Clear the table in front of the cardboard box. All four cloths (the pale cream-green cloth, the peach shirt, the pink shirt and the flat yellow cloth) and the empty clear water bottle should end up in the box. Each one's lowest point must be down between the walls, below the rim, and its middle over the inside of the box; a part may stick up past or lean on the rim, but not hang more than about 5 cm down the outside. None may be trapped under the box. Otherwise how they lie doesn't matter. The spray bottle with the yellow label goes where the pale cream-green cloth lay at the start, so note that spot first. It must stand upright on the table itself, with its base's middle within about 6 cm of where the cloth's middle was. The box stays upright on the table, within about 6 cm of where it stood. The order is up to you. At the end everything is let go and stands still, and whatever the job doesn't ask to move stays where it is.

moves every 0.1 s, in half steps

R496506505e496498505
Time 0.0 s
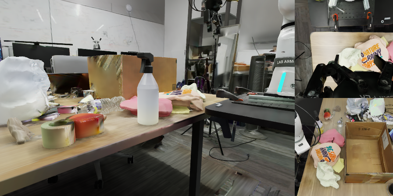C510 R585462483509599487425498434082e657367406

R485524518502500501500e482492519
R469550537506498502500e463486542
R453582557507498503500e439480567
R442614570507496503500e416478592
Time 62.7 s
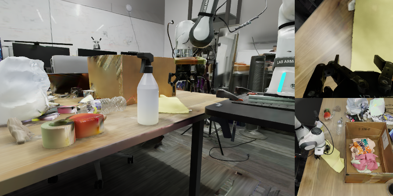C510 R543540471500600499400500500082e598379446

R490578505
R486568508
R486562508
R486558508
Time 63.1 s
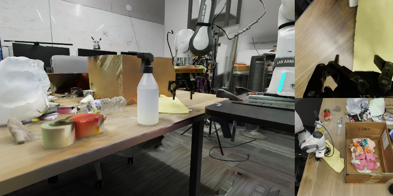C510 R543549471501600499400501500082e591385449

R489544507502498501460
R489530507502498501460
R489516507502498501460
R490508505501500503460
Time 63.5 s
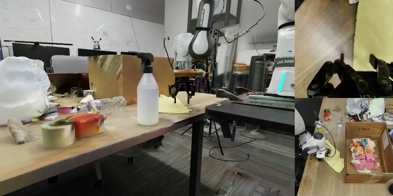C510 R542552471500600500400500499057e588388449

R494506504500500500460
R502508505500500500460
R511508504499500497460
R516508502499502497465
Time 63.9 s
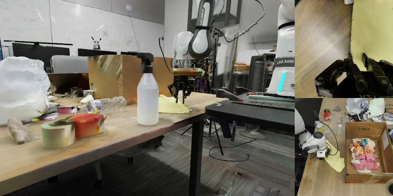C510 R541550472499600501400499499026e589387449

R511512500497500497475
R504510500497500497483
R498510499499500497492
R498506499499500497492
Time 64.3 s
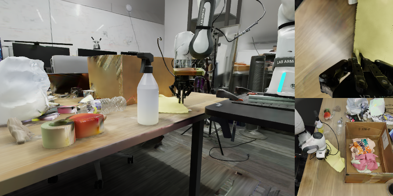C510 R542550472499600501400499500008e590387449

R498504499499500497493
R498500499
R498494499
R498488499
R498462499
R498434499
R498390499
R501356498
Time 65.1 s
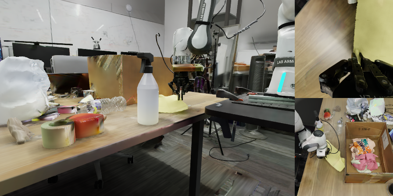C510 R541544472500600501400500500008e594383446

R503332499
R509322499
R511324498
R510328495
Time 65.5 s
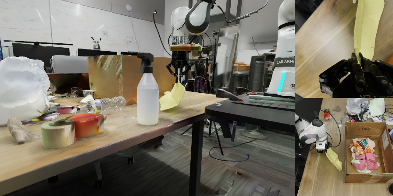C510 R538523474501600502400501500008e608372440

R506334496494498500493
R499338497493496502493
R489340500493496502493
R483342504495496502493
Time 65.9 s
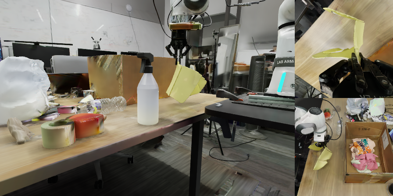C510 R537496475501600503400501501008e625365431

R477344504495498502493
R475346504494498500493
R476364502494496500493
R477384500491496501493
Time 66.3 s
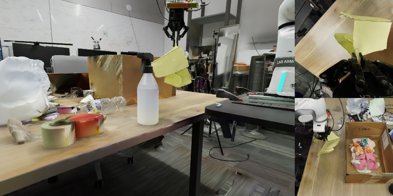C510 R533474478500600504400500502008e633364427

R485428494491496501493
R491462490491496501493
R496486488492494499493
R499496487492494499493
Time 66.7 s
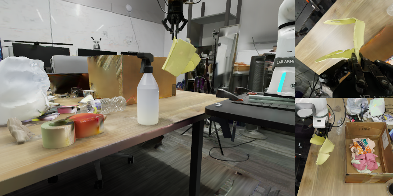C510 R532468479500600503400500502008e634364427

R499496487492494499493
R496496488493496502493
R496496492493496502493
R497496497
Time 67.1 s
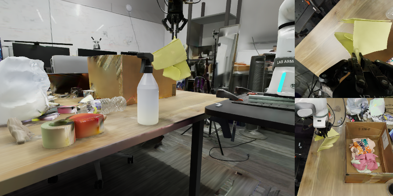C510 R532468477500600500400500500008e634364426

hold
hold
hold
hold
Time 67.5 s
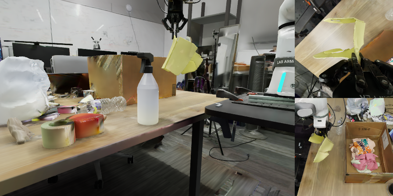C510 R532467477500600499400500499008e634364426

hold
hold
hold
hold
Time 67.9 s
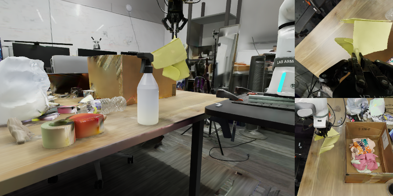C510 R532467477500600499400500499008e634364426

hold
hold
hold
hold
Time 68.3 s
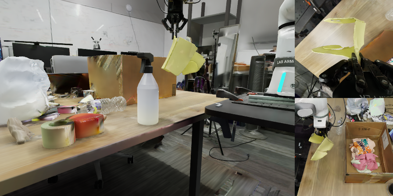C510 R532467477500600499400500499008e634364426

hold
hold
hold
hold
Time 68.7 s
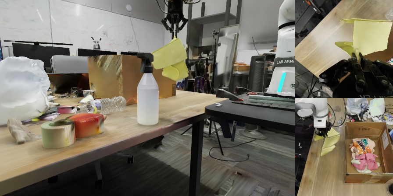C510 R531467477500600499400500499008e634364426

hold
hold
hold
hold
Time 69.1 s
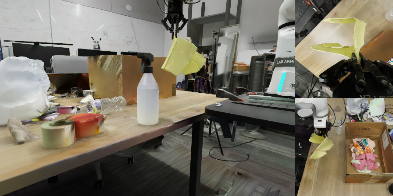C510 R531467477500600499400500499008e634364426

hold
hold
hold
hold
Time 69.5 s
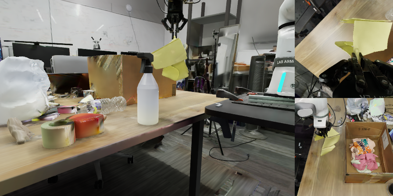C510 R531467477500600499400500499008e634364426

hold
hold
hold
hold
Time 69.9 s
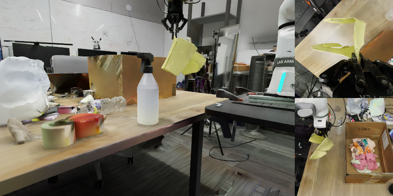C510 R531467477500600499400500499008e634364426

hold
hold
hold
hold
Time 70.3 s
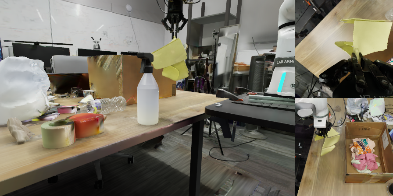C510 R531467477500600499400500499008e634364426

R490474509502496501493
R482448519504492501493
R468410533506486502493
R462382544506480502493
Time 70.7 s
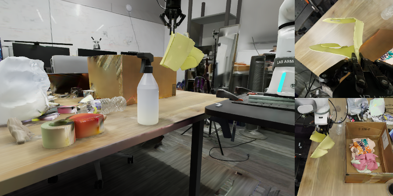C510 R528459479497600501400497497008e634364427

R454368555507476503493
R449368562507474503493
R444400569506476500493
R441432572507478498493
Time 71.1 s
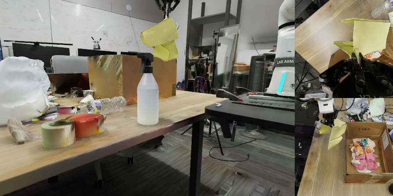C510 R520440487492600503401493487008e631364428

R438456575508478496493
R452478559506482496493
R451490563507484494493
R447496568506484496493
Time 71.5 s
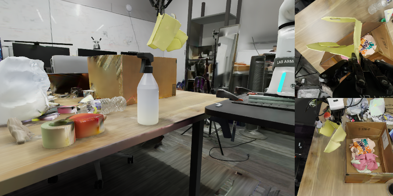C510 R511436494491599504402492480008e623366433

R439496577508482496493
R452498565506484496493
R449500566506484496493
R446500570506484496493
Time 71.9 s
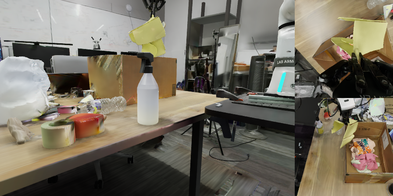C510 R503435503489599506404491474008e614369438

R438498575507484498493
R450500565505486498493
R448504566505484498493
R442506568505484498493
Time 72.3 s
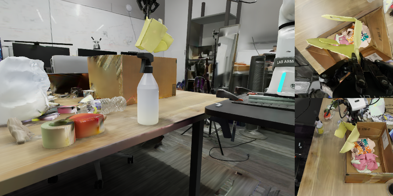C510 R495436512488599507405490469007e606374444

R434506574505482498493
R446506559505484498493
R446522559505484498493
R446536559504484500493
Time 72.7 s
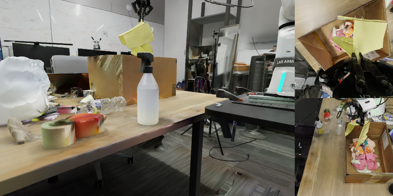C510 R487437520486599509408491463007e597381450

R443546562503484499493
R455540552503486499493
R463554542501490496493
R469566531500492496493
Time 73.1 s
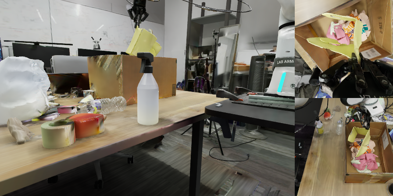C510 R481444526486599509409491459007e591388454

R471578526498494495493
R477562521498494495493
R483568517499494497493
R488572515499494497493
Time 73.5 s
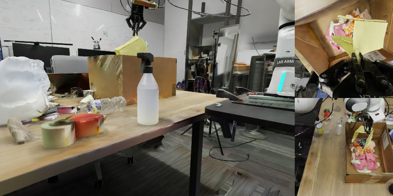C510 R478456529489599507409493459007e586395458

R489584511499494497493
R493568508498494499493
R493574506498494499493
R496580505499494497493
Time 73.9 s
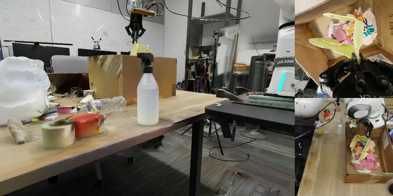C510 R477467530491599506409495459007e584399459

R497590503499494497493
R496574500
R497576503
R497580503498494499493
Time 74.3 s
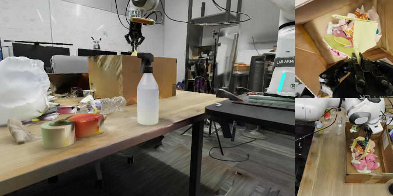C510 R477479531493600505409496459007e582403461

R499590502497494497493
R499574502
R497576503
R495578502
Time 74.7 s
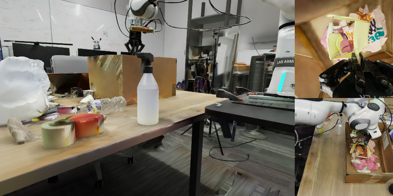C510 R477491531495600504409497459007e580408462

R495576502
R497574501
R500550500500496500540
R501530498500494500540
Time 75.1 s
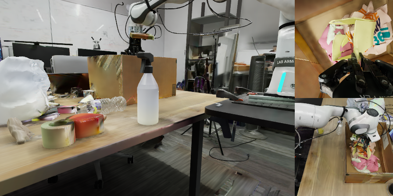C510 R477500532495600504409497459014e579411463

R498516495500494500540
R498506495499494502540
R499496497499494502540
R498490499502496501540
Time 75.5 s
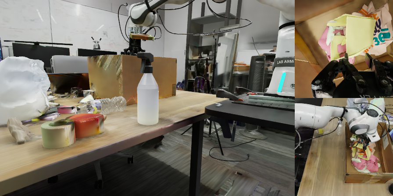C510 R476500531495600504409497459047e578411463

R496484492500486500538
R496482483500478500530
R489462449499468497522
R483444419500464496513
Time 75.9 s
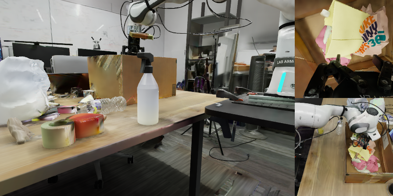C510 R474498528493600502413495451079e578411462

R482426395500458494505
R484418383502454490500
R491418381502450488500
R494422385503448486500
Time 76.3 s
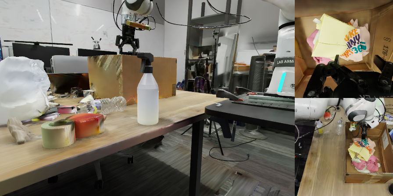C510 R467486511494600499425495435082e578406457

R496424390505446487500
R495426393504446489500
R497434411506452489500
R497444428505458491500
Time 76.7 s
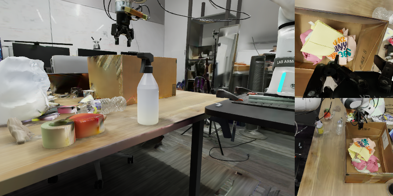C510 R463476494497600497442496419082e578402452

R504464461507470492500
R509482486507482494500
R514494503507488494500
R516498508507492494500
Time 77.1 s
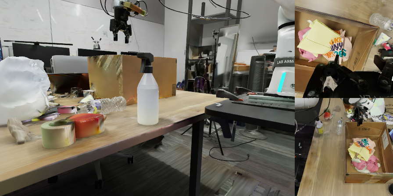C510 R462473490498600497448496415082e577401450

R514498507507492494500
R514496507507494494500
R511496504504494495500
R506496500
